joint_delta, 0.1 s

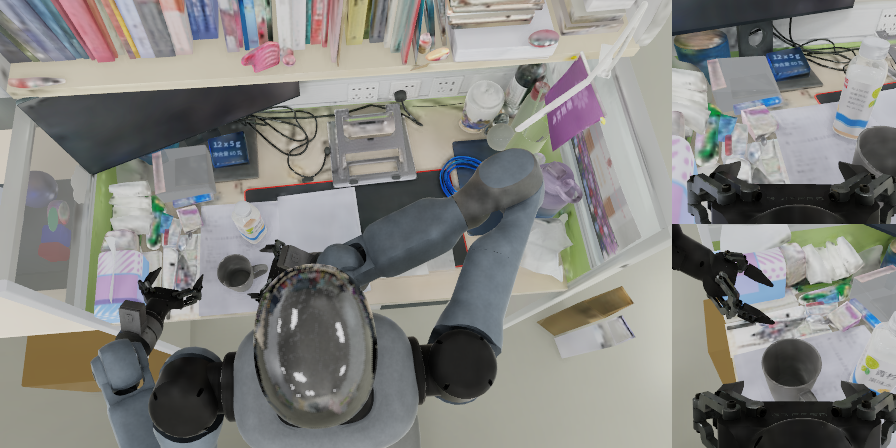R joints -154 -62 97 132 94 -21 37, 268 154 141, 22 67 -71, 95 -30 1, 103. L joints 109 -81 -73 -135 -13 35 45, 297 331 105, 77 -22 -60, -25 -97 2, 103. Camera -49 -21 1299, 34 -2 -94, -8 -100 -1

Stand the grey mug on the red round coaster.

R488455481456493526500500 L514516505500474495473500
